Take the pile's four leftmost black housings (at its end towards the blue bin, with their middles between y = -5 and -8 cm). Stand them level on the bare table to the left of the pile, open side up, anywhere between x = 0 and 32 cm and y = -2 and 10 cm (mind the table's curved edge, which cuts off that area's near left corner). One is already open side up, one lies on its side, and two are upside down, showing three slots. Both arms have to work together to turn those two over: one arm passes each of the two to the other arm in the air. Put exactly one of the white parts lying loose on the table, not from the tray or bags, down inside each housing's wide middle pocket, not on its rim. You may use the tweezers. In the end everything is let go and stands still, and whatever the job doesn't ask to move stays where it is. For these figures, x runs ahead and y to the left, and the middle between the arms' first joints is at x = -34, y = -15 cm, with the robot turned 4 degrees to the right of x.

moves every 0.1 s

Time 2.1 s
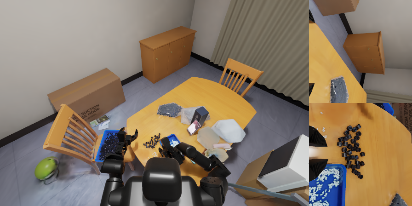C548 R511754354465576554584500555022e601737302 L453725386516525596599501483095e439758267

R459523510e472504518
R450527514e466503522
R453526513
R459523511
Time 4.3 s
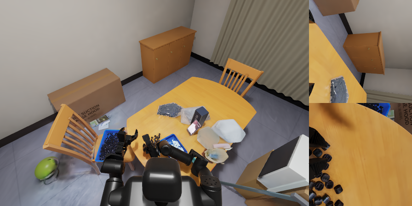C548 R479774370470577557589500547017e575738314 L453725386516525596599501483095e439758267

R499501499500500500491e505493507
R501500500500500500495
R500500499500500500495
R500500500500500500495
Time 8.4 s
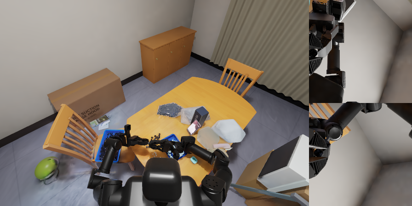C548 R490725349406467495526418551015e606725310 L488724352589464472455442432015e412743291

L500500500500500500495
L500500500500500500495
R500500501500500499514 L500500500500500500505
R500500500500500499513
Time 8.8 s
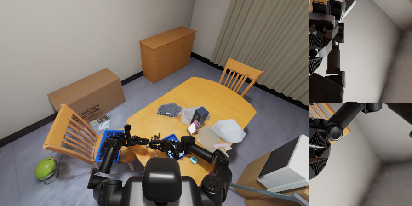C548 R490725349406467496526418552021e607725310 L488724352589464472455442432015e412742291

R511500494500500500510 L493501504502500501500
R522500487 L486501509504501503500
R522505490493504493500 L479505514511504511500
R516507494486508487500 L476509515518506517500
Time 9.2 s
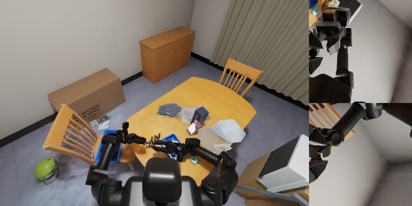C548 R497726347404474503523420556027e616720304 L482726356591478464458446427015e409737296

R515511495481509483494 L476516516522506520500e478462528
R514515496479509481494 L479524514522507522500e481463523
R512517500479510481495 L482532510522508523500
R509517502479510481500 L486532508523508522500
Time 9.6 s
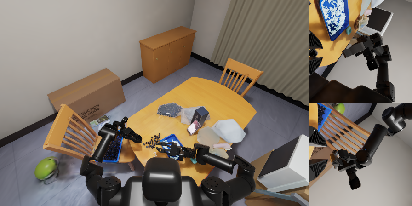C548 R503734349403506522514436576022e630708293 L473737361587520455465460415015e402724305

R507517503479510481500 L487533507522508521500
R507516504479510481500 L486533507522508521500e488476507
R507515504479509481500 L487533506522508521500e486475504
R507514505480509481500e496495512 L485534506522508523500
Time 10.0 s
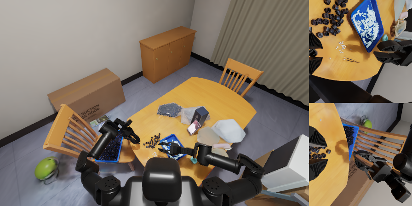C548 R508744352415543529512462592022e632700293 L467752364569560460465478409015e398717307

R507514506481510480500e489501524 L490534505522509522500
R506513506480510481500 L492535504522509521500
R506512509481510481500 L495533501521508520500e490488496
R508513513481510481500 L497531499520508519500e491489496
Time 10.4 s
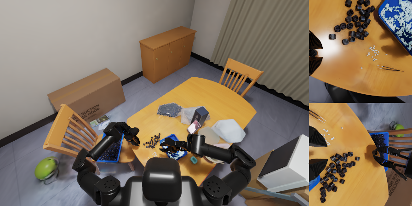C548 R512753354437574522520488597022e624701307 L464766366541588478459497409015e395713306

R507511512483509483500 L498525498512506512500
R506510512485509485500 L501520497504503504500
R502504507492505492500 L499512499
R500499505 L500505498
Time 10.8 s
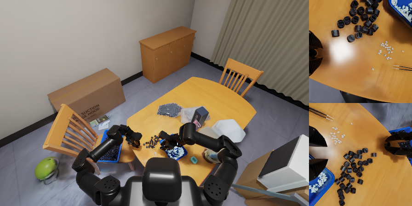C548 R513756357452587514528500596022e612701321 L464773366534593483456500410015e394713305

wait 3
L500502500
L500504500
L500505500
L500504500
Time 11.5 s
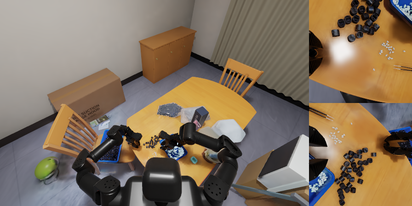C548 R514756357452587514528500596022e612701321 L464774366534593484456500410015e394713305

L500504500
L500504500
L501505500
L501504500
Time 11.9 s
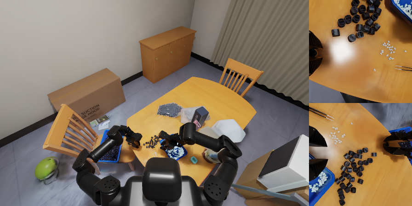C548 R514756357452587514528500596022e611701321 L464775366534593484456501410015e394713305

L500500500
hold
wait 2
R484500503 L500500500500500500514
R469500507 L500500500500500500509
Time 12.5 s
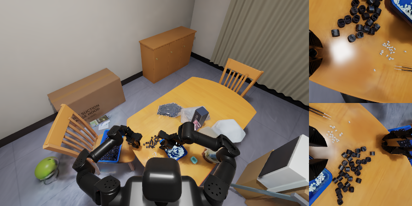C548 R510756358452587514528500596022e607702323 L464775366534593484456501410020e394713305

R449503509 L500489500498499498510
R441508514e449498529 L499479501496498496505
R450522509e460500519 L496469506490494488500
R468533508 L493465507483490481500
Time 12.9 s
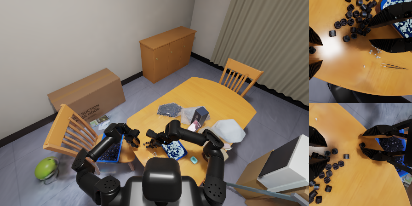C548 R489762364452586515528499596022e591703332 L464766365547584474460494409026e394712305

R481533502 L489464510480488478500
R487527499 L490465509479488477500
R494514500 L489466510478488477500e503497506
R497505498 L489466510478488477500e503497506
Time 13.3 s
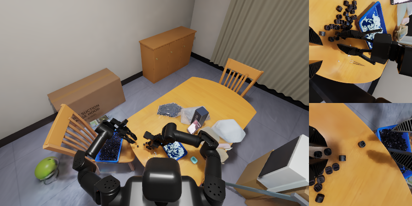C548 R485770364453587514528500596022e586706333 L460750368576551461470475408027e396713307

R498500498 L488466510478488478500
R498500498 L489465509478488477500
R498500498e501494502 L490471508482489480500
R498500498e501493502 L492477507485491484500
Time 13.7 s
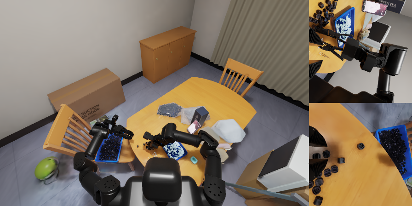C548 R484770363452587513528501596022e586706333 L456738371592517464474459413027e397714307

L496488504492496491500
L499497502498499498500e499496501
Le498495501
hold
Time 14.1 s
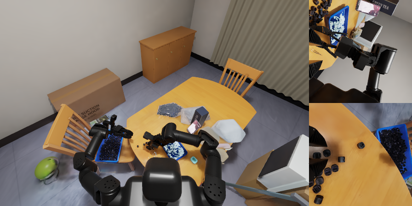C548 R485770364452587514528500596022e587705333 L455735371594508466473454415027e396713308

hold
hold
hold
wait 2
R492503503
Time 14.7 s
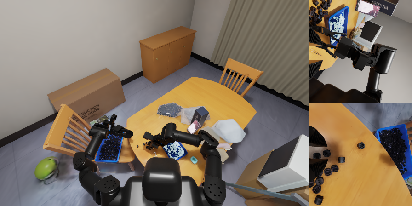C548 R484771364452587514528500596022e586705333 L455735372594508467474455415027e396713308

R484507506
R487508503
R496508501
R500507499
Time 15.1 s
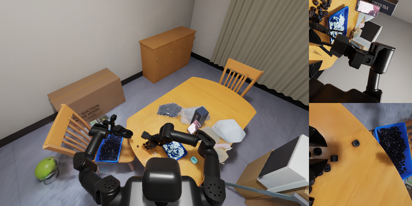C548 R481773366452587514528500596022e583706334 L455735372594508467474455415027e396713308

R499506498
R499504498500499500488
R499503499500500500488
R499501499500500500492
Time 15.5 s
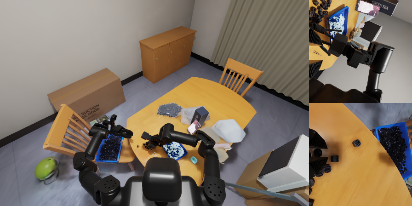C548 R481774366452587514528500596015e583706334 L455735372594508467474455415027e396713308

R499501498
R499501498
R499501498
R499501498499499500505
hold
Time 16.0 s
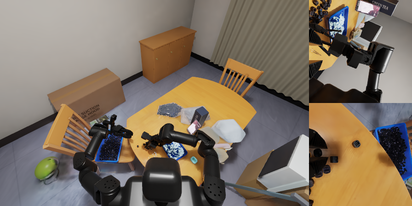C548 R481774365452587514528500596015e583706334 L455735372594508467474455415027e396713308

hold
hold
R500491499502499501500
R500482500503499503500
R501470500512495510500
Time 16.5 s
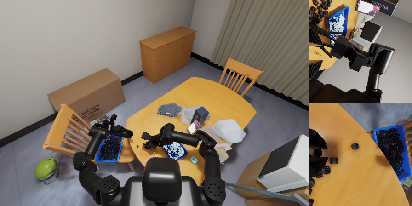C548 R481772364451586514527499596015e584706333 L455735372594508467474455415027e396713308

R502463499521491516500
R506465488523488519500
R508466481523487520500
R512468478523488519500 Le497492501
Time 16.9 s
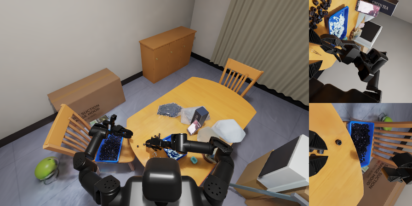C548 R483754363424556533516467593010e607707322 L455735372594508467473455415027e396713308

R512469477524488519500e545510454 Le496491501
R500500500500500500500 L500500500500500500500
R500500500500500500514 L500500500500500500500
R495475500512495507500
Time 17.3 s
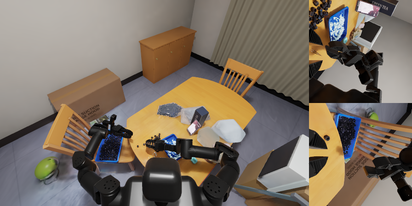C548 R484748361417543535514456588016e614709315 L455735372594508467474455415027e396711308

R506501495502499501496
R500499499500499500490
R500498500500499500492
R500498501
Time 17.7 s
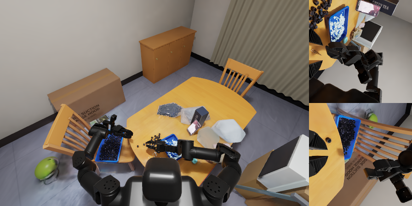C548 R484748360416542534514455588011e616709313 L455735371594508466474455415027e396711308

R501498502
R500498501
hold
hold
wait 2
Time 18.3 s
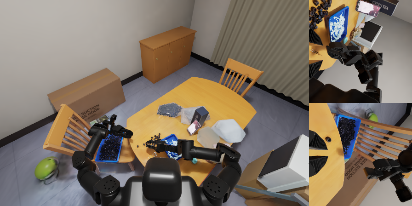C548 R484748360416542534513455588011e616709313 L455735372594508467474455415027e396711308

R500500500500500500513
R500500500500500500513
R501509503493506496510
R501519505485511491500
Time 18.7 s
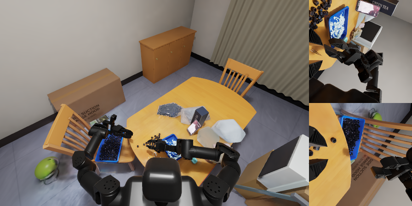C548 R485752361421550536517462591022e613709315 L455735372594508467474455415027e396711308

R497522505481513488500
R498525509479515486500
R498526511479515486500
R499526512478516486500e449515521
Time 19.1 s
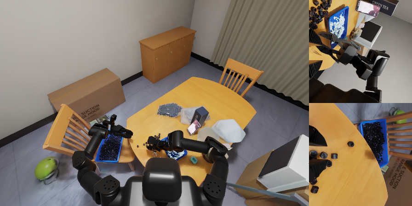C548 R486764363442576530532487594023e598712325 L455735372594508467474455415027e396711308

R500524511481514488500e453512516
R498521508483512490500
R501513506491507494500
R499502504498502499500
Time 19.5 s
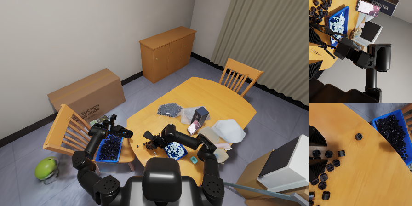C548 R485770365455586522544500590023e584714330 L455735372594508467474455415027e396711308

hold
hold
hold
R496502503500505500500
R491504506500510500500
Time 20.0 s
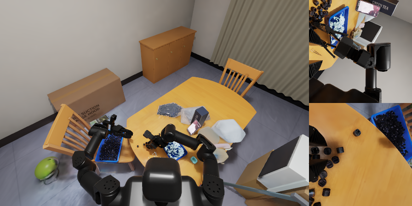C548 R484770367456586525548500587023e583715330 L455735372594508467474455415027e396711308

R488506504499511500500
R490506504499510500500e490502501
R494507502500505500500e497498502
R499508501
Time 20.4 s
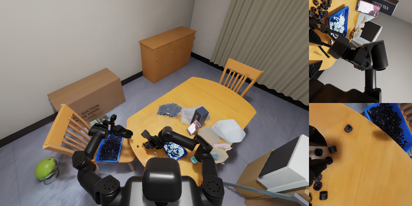C548 R481773369459587529558500582023e579717330 L455735372594508467474455415027e396711308

R500507499
R500506499
R500505499499500500487
R500503499500500500487
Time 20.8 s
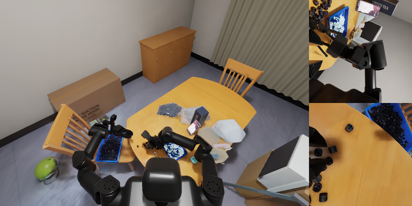C548 R481774369459587529557500582017e579717330 L455735372594508467474455415027e396711308

R500502500500500500490
R500502499
R501501499
hold
R501501499500500500505
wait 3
R500493499501499500500
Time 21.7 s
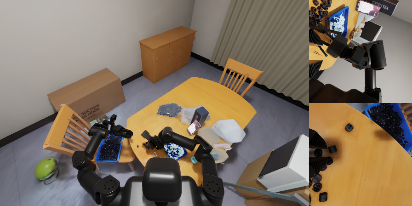C548 R481774368459586529557500582014e580717329 L455735372594508467474455415027e396711308

R500484499502499501500
R499473500512494507500
R500467500520489511500
R503467490523485513500
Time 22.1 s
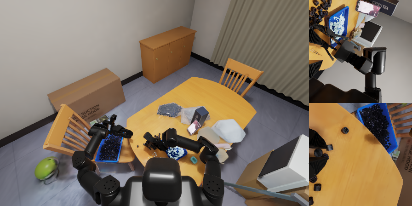C548 R482764369447574540549488586014e591717326 L455735372594508467474455415027e395711308

R504465486525484514500
R507469480524484514500 Le498494501
R507471477524484514500 Le498493502
R509474476524484513500
